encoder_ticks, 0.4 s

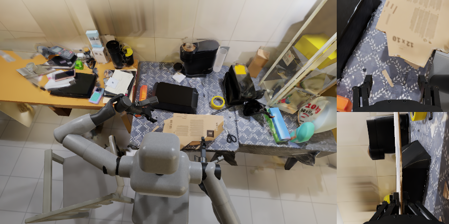R joints -62 30 -7 -126 111 -19 32, 277 -258 135, 100 0 -2, -2 2 -100, 6. L joints -100 67 89 -123 -80 56 -25, 357 76 279, 20 -58 -79, -95 -32 0, 72. Camera -170 -33 1336, 47 2 -88, 6 -100 1
1340,2384,1971,620,3312,1827,2408,6,912,2806,3061,654,1133,2681,1769,72

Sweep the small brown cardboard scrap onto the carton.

1254,2395,2024,675,3355,1882,2526,0,867,2806,3111,653,1117,2664,1776,72
